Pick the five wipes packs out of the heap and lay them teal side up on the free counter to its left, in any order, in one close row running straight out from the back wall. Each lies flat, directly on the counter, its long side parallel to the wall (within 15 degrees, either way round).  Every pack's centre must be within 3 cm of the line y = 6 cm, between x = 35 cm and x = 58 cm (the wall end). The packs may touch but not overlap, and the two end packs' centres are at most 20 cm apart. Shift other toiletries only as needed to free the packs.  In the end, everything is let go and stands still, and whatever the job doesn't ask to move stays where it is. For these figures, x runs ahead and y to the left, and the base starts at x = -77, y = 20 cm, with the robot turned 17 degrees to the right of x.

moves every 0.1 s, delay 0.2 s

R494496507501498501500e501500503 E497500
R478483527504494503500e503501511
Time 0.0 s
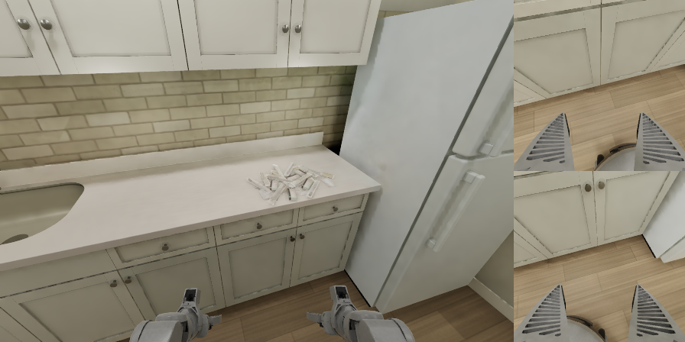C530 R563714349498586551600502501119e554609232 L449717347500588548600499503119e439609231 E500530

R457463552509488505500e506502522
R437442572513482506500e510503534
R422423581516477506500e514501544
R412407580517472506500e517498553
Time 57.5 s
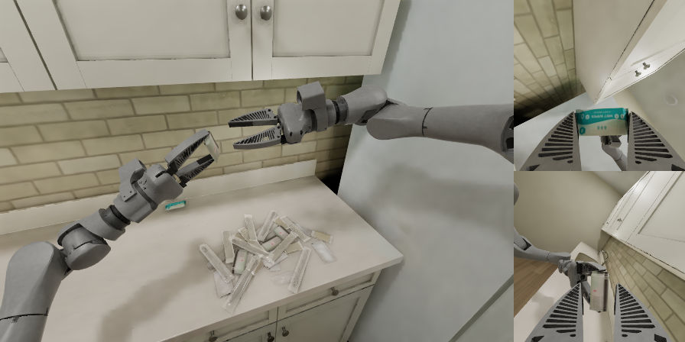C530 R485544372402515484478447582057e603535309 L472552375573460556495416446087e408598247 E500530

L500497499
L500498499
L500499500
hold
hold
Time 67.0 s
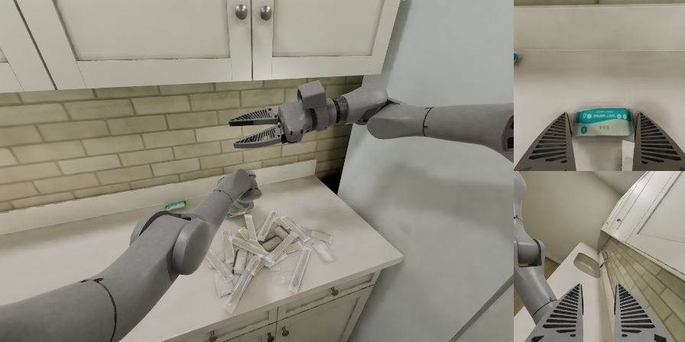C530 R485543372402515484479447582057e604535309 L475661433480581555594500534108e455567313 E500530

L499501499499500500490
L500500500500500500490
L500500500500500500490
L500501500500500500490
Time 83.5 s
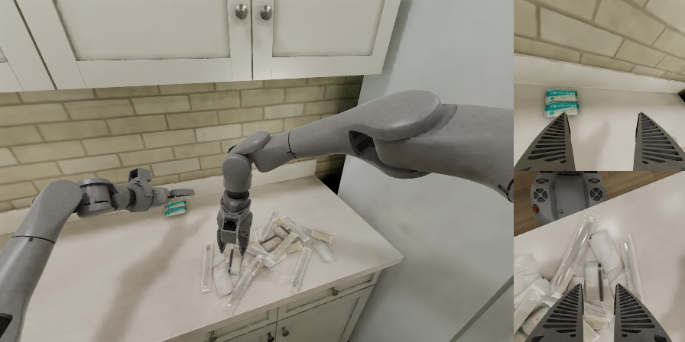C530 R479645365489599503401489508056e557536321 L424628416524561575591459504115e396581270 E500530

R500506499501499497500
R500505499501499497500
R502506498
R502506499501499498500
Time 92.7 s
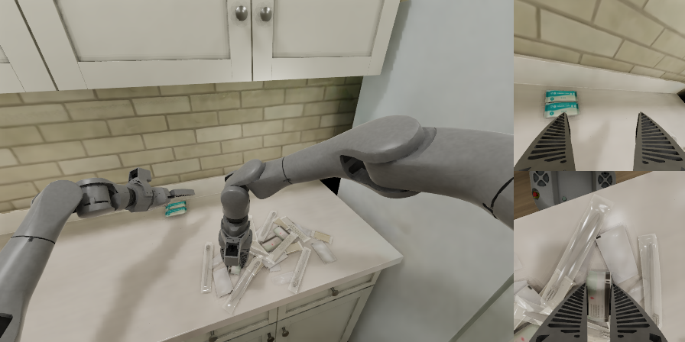C530 R480661365492599510400491502039e556543320 L424627416524561576591459503115e396581270 E500530

R499502497
R499502497
R499502497
R499502497
R499502497
R499502497
R499502497
R499502497
R499502497
R499502497
R499502497
R499502497
R499502497
R499502497
R499502497
R499502497
R499502497
R499502497
R499502497
R499502497
R499502497
R499500497 L500500500
R499498497 L500498500
R499495497 L500495500
R499493498 L500493500
R498490500 L501491500e493492501
R497487500 L501489500e492490501
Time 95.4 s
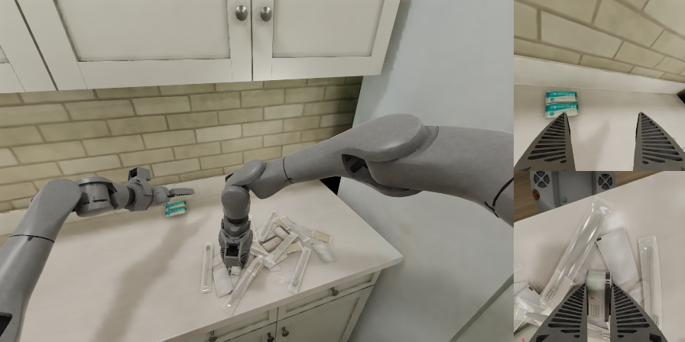C530 R480660364492599509400492502039e557542320 L424626416524561576591459504115e396580271 E500530

R498484500 L496486501
R498482501 L498484501
R498469502 L500480500
R498457501 L500477500e492487504
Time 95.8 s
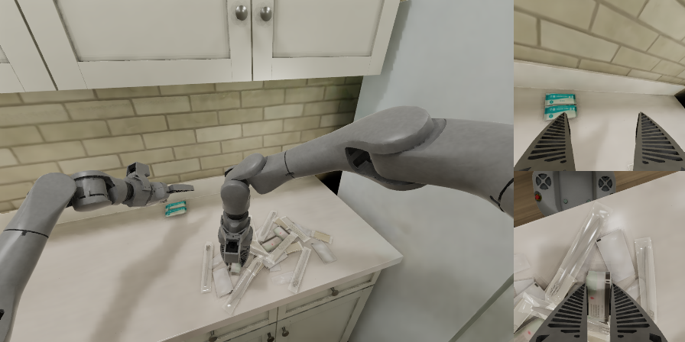C530 R480655364492599509400492502039e558538321 L424621416524561576591459504115e394577271 E500530

R497454503498501505500 L504476496503502496500e488488491
R495457505495503510500 L502476493507503492500
R494459506492505514500 L510482484509505488500
R492459507490505516500 L516487477510506487500
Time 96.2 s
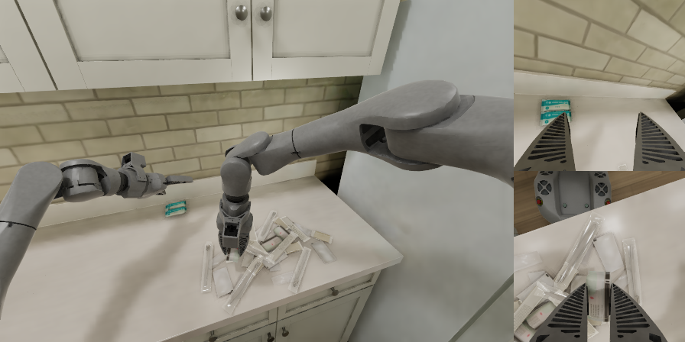C530 R479639364486599506401486504038e563532322 L425609415530555578588453499115e391575268 E500530

R492459508490505517500 L517490475510507487500
R491460507490506517500 L518491474510507486500
R492461506490506517500 L517489475510506485500
R492461506490506517500 L517489475510506485500
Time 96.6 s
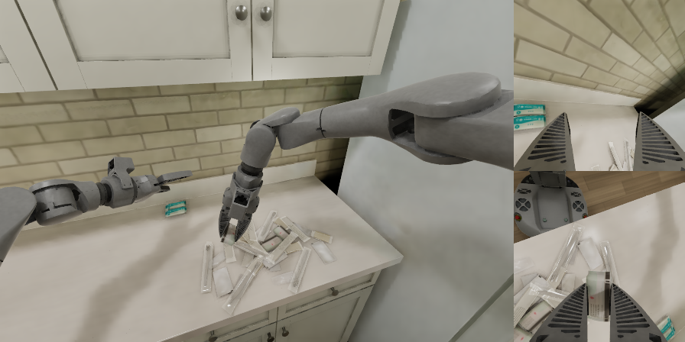C530 R476623366464593494407465515038e572531321 L432600407547533581576438481115e390578255 E500530

R492461506489506517500 L517488476510507486500
R493462506489505517500 L516487476510507486500
R493463506490505517500 L514486477510506485500
R492463506490505517500 L514486477510505485500
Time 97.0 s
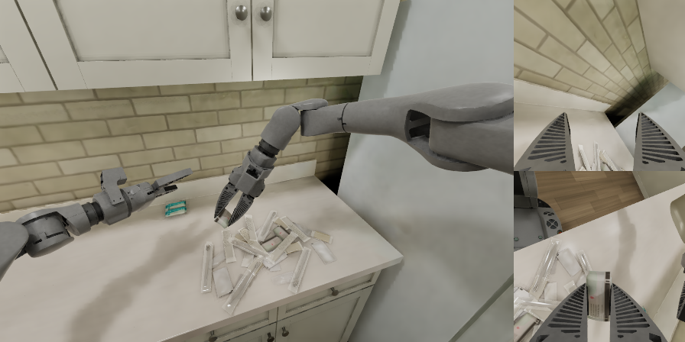C530 R472607368443581485419448528038e576535320 L440592397561509579558428463115e392583246 E500530

R493462506490505517500 L515486478511506486500
R493462506490506517500 L516485478511506485500
R493463506490506517500 L514484479510506485500
R493462506490505517500 L515484478510506485500
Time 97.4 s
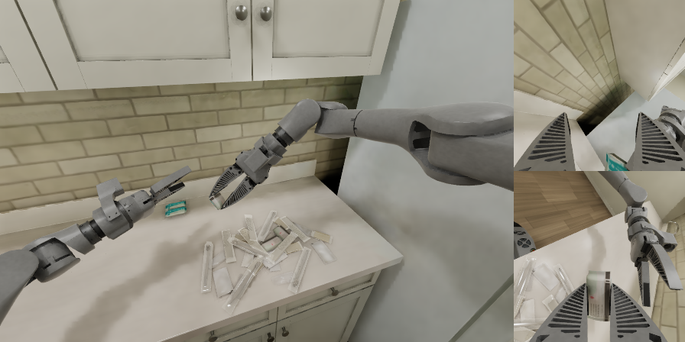C530 R469591371424562481436435542038e577541319 L447583388567482572538424446115e397588242 E500530

R493463506490505516500 L515484478511506486500
R493463506490505516500 L516483479511506485500
R492464505491505515500 L515479485511505486500
R490467503491505514500 L515476491510505488500
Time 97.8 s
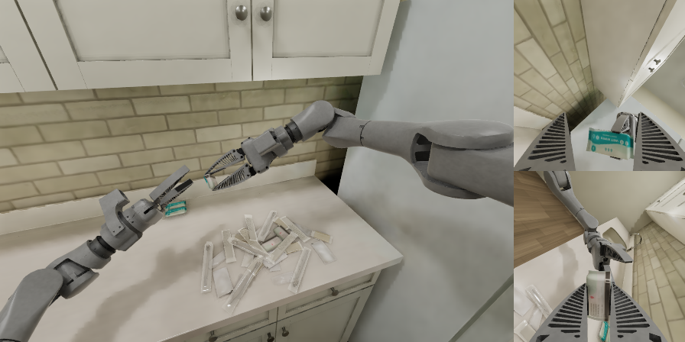C530 R466575373411540479455430555038e579546318 L454575378567457561516428432115e402593243 E500530

R487474500495503509500 L514477498505503494500
R487482498498501504500e504489502 L513479504
R489485498e503486503 L511483503
R491481499 L509487502
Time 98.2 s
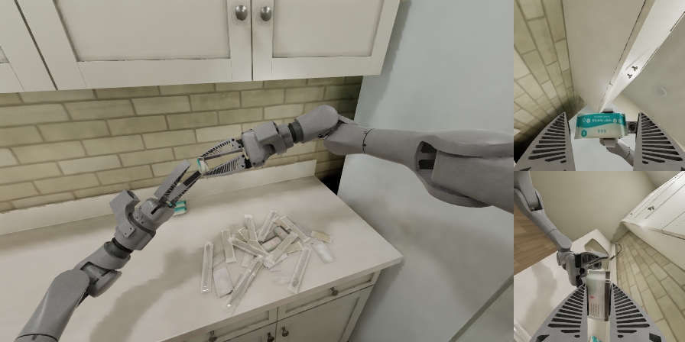C530 R462568373406528480466430563038e580548318 L460566376564446554506433426115e406597246 E500530

R494486500 L504493501
R497493502 L501497500
R499495502
R499495502
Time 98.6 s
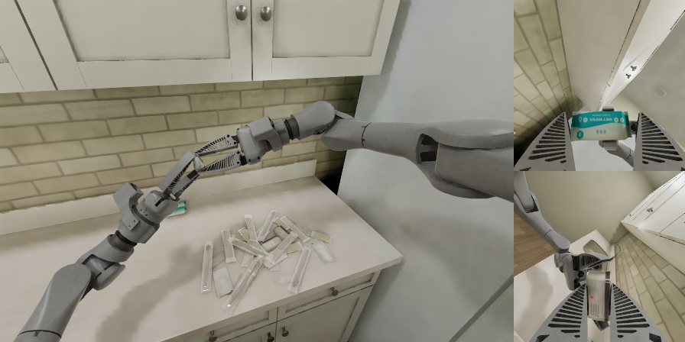C530 R460564372406528480466429562038e581545318 L462563376564446554506433426115e407597246 E500530

R499495502
R499495502
R500496501
R500497501
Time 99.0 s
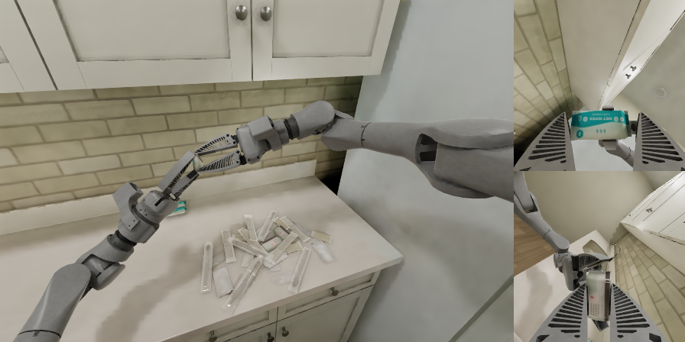C530 R460563372406527480467429562038e581545318 L462563376564446554505433426115e407597246 E500530

hold
hold
hold
hold
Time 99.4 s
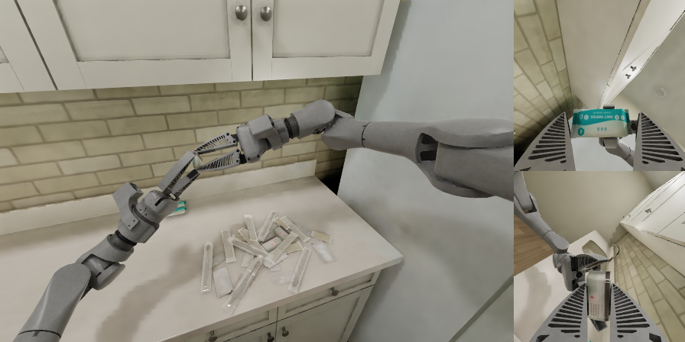C530 R460562372406527480467429562038e581545318 L462563377564446554505433426115e407597246 E500530

L501500502
L501500503
L501500503
L502501503
L502502503
L501502503
L501502502
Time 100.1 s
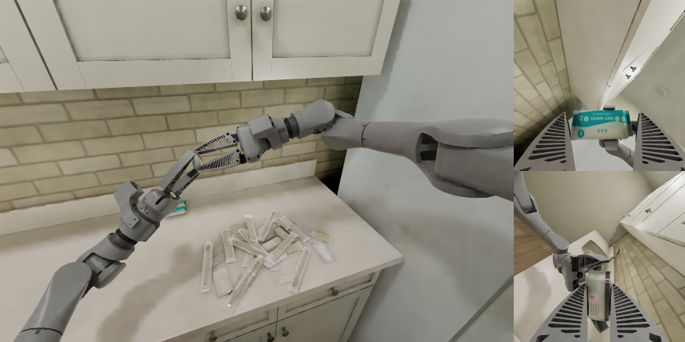C530 R460562372406527480467429562038e581545318 L462562377564446554505433426115e407597247 E500530

L501502501
L501502501
L501502501
L501502501
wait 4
L500501501500500500495
L500500501500500500495
L499500500501500500490
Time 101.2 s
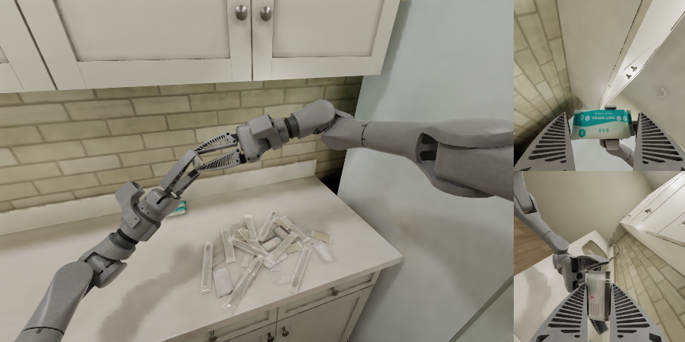C530 R460562372406527480467429562038e581545318 L462563378564446554505433426114e407597247 E500530

L500500500501500500490
L500500500500500499490
L500500500500500499490
L500500500500500500490
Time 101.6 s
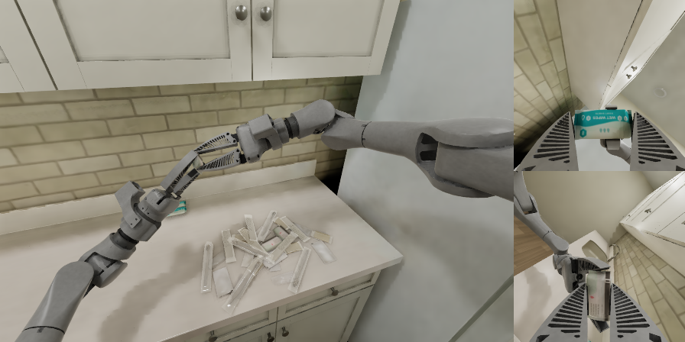C530 R460562372406527481467429562038e581545318 L462563378564445554505433426098e407597247 E500530

L500500500500500500490
L500500500500500500495
L500500500500500500495
L500500500500500500495
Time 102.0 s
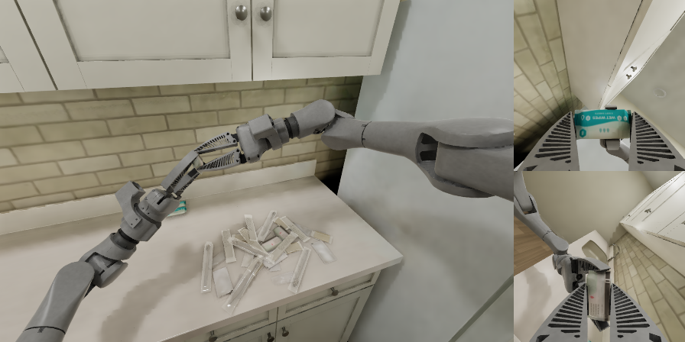C530 R460562372406527481467429562038e581545318 L462563378564445554505433426096e407598247 E500530

L500500500500500500505
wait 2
R500501500500500500520
R500501500500500500520
R500501500500500500513
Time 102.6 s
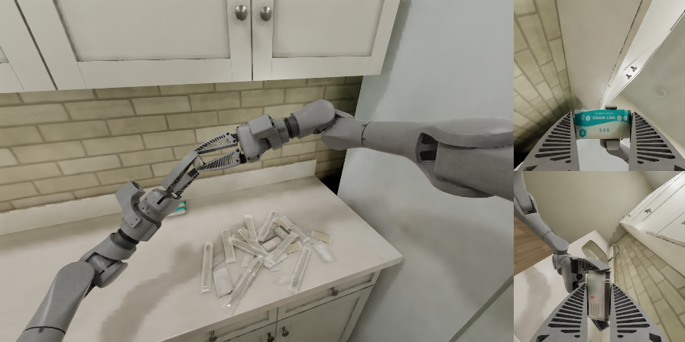C530 R460562372406527481467429562044e581545318 L462563378564445554505433426096e407598247 E500530

hold
hold
hold
hold
